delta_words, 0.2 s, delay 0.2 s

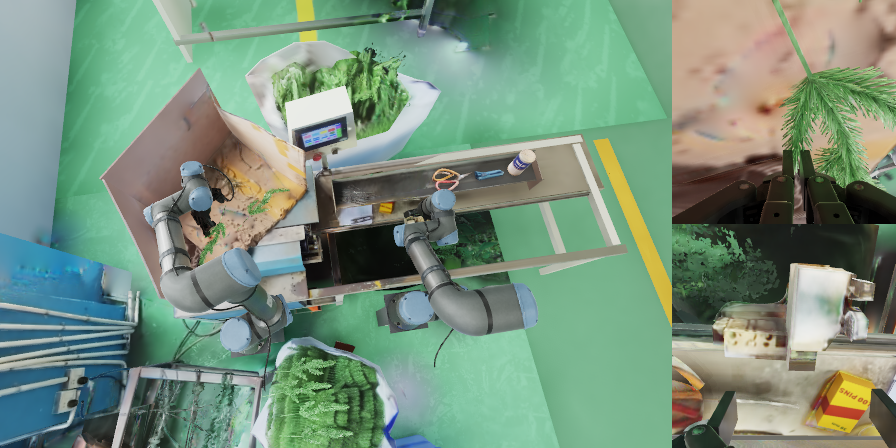R 355 1428 496, -8 98 16, -97 -4 -23, 88. L -533 1372 397, -7 85 -52, 79 -27 -55, 6. Camera 1447, 0 95 30, 100 0 0

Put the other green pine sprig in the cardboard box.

R right 0 close 1 L down 28 near 1 cw 1 close 6
